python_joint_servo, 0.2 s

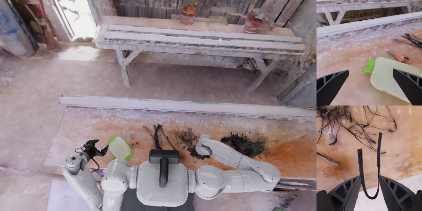R joints -21 -4 -6 -139 155 15 -75, 207 -240 96, -1 1 -100, -32 -95 0, 30. L joints 123 -80 -152 -120 2 28 -83, 251 408 149, 74 -33 -59, -40 -92 2, 90. Camera -130 31 1290, 53 1 -85, 5 -100 2
right.servo_j([-0.372, -0.070, -0.097, -2.432, 2.702, 0.253, -1.301])
right.gripper.move(0.030)
left.servo_j([2.144, -1.388, -2.653, -2.091, 0.026, 0.496, -1.455])
left.gripper.move(0.090)

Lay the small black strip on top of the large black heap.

right.servo_j([-0.369, -0.071, -0.096, -2.433, 2.702, 0.258, -1.304])
right.gripper.move(0.000)
